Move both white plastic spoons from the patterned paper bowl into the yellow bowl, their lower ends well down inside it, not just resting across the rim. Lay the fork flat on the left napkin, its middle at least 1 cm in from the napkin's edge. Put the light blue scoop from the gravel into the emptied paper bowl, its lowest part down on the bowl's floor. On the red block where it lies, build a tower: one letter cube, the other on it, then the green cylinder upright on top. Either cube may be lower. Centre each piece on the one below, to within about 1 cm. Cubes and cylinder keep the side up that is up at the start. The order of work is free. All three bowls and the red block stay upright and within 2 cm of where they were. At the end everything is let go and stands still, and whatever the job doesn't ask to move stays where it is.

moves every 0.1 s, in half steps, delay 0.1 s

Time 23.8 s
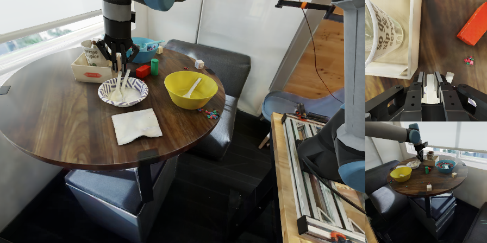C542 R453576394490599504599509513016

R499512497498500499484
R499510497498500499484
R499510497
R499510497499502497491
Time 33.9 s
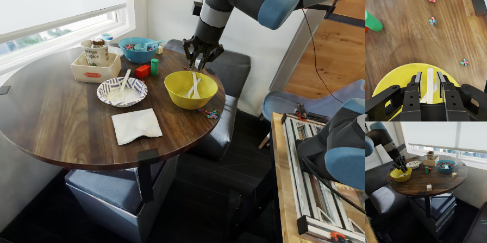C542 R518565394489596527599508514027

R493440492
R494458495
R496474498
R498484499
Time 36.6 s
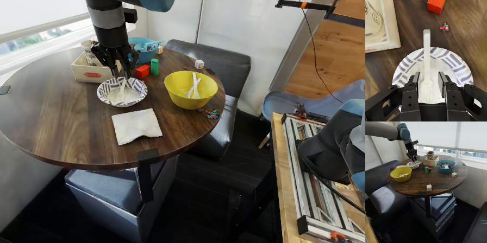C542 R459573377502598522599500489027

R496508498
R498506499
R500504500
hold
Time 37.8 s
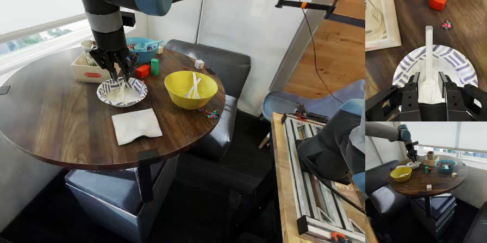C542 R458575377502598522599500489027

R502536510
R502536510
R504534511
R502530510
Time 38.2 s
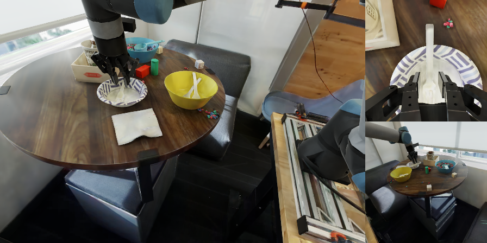C542 R458579377502598522599500489027

R503526508
R503520508
R503516508
R504512506
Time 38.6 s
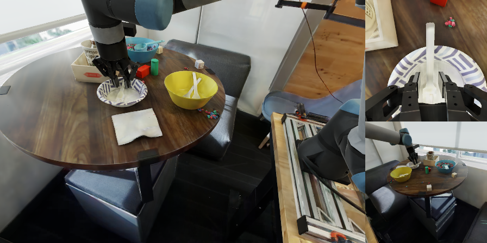C542 R458581378502598522599500489027

R504508506
R502506505500500500473
R502506505500500500473
R503504504500500500473
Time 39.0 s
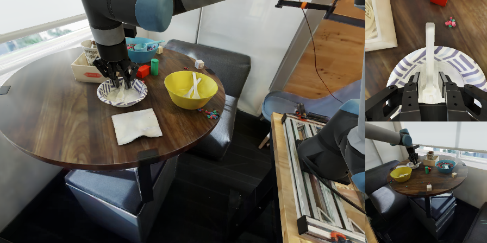C542 R458582378502598522599500489027

R503504504
R503502504500500500488
R503502504500500500490
R502502501498502499490
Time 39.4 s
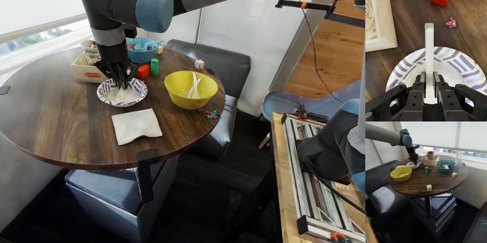C542 R458582378502598522599500489010

R502502501498502499490
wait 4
R502492501
R502480501
R502456501
R502432501
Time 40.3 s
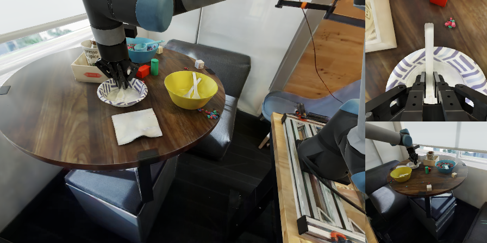C542 R459582379503598521599500489010

R507396486
R512368472
R514370462
R514382458
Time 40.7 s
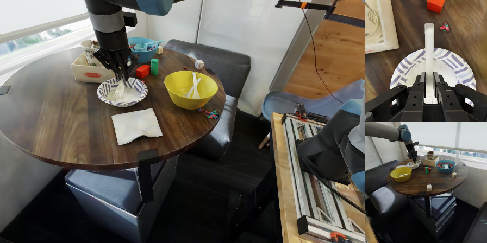C542 R460571377503598521599499489010

R511414465
R508440475
R504462484
R501474489
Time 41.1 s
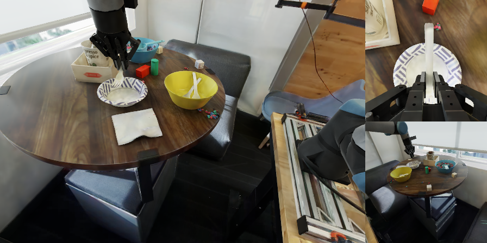C542 R461562374503598521599499488010

R499480493
R499484493
R498486495
R497490496
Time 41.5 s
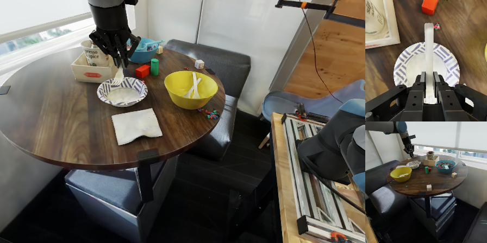C542 R462561373503598521599499488010

R499494497
hold
hold
hold
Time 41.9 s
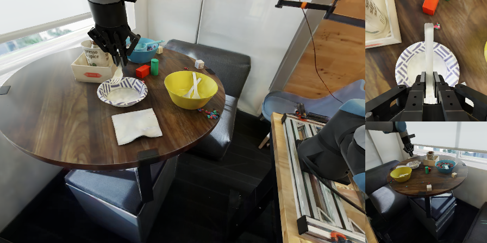C542 R461560373502598521599500489010

R499504502
R499504502
R499504502
R499504502
R499504502
R499504502
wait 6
R507512481495504502490
R525540432479516510490
R551574369459532515490
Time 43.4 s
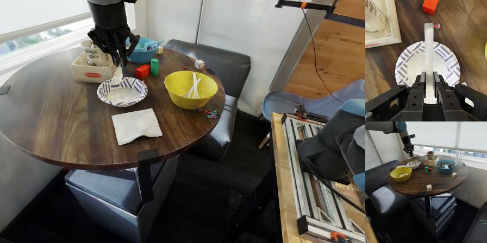C542 R461561372502598520599500488010

R578598311439546519490
R594600283431552517490
R579576323445542513490
R567556355455534509490
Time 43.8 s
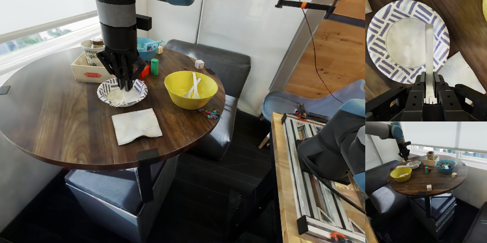C542 R470573351496600497595502469010

R547532405471522504490
R529516441483512503490
R518506464490506502490
R510502480495502502490
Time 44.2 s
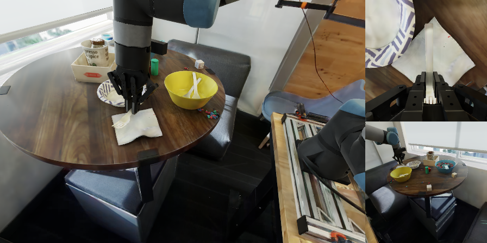C542 R475577341494599486592500461010

R506498487
R504498491
R504496493
R503498495
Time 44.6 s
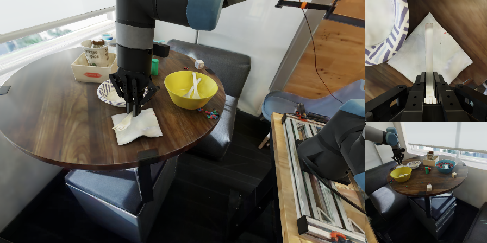C542 R475577340493599484592500461010

hold
hold
hold
hold
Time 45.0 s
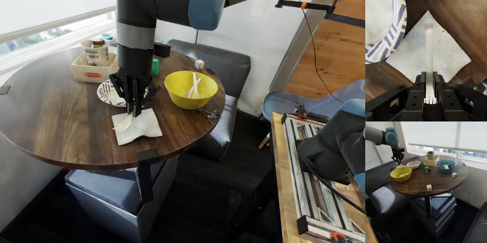C542 R476577339493599484592500461010

hold
R499508502
R499516502
R499524502
R499530502
R501534503
R501536503
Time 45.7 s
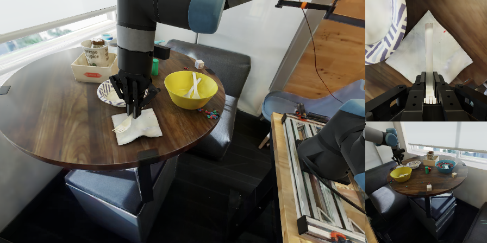C542 R475579339493599484592501461010

R502536501
R502536501
R502534501
R502530501
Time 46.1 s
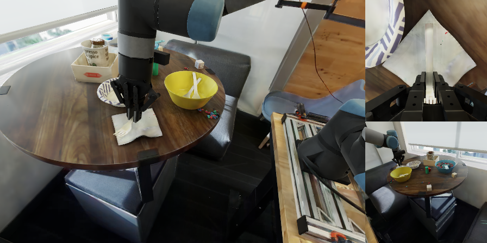C542 R476582339493599484592501461010

R501524503
R501520503
R501516503
R502512501
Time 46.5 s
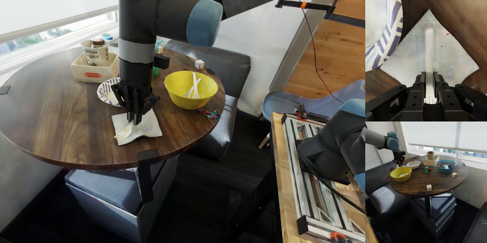C542 R475584339493599484592501461010

R502510501501502498514
R502508501501502498513
R502506501501500498513
R500506500499500497513
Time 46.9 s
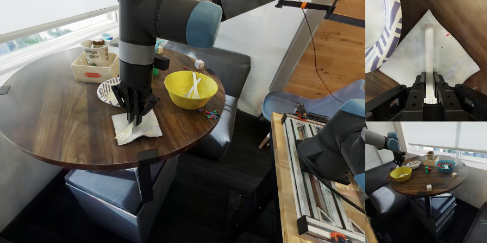C542 R476585339493599485592500460018

R500504500498500499505
hold
hold
R497496501
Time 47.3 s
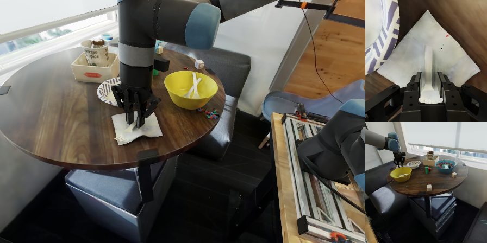C542 R476586339494599484592500460023

R499496502
R499496502
R499496502
R499496502
R500486504
R500476504
R503454508502500501516
R504434511502500501516
